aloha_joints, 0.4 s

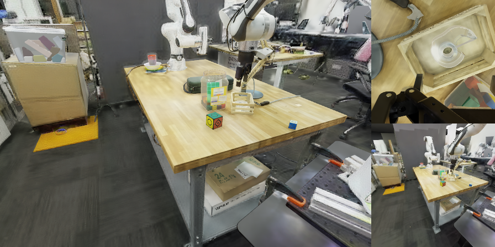R joints -16 36 -5 -99 6 136 -44, 632 -230 131, 2 1 -100, -31 95 0, 87. Camera 24 560 453, 71 -50 -50, -59 -81 -2
[-0.281, 0.622, -0.084, -1.730, 0.103, 2.370, -0.773, 1.00]

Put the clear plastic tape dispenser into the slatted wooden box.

[-0.265, 0.592, -0.102, -1.750, 0.091, 2.343, -0.761, 1.00]
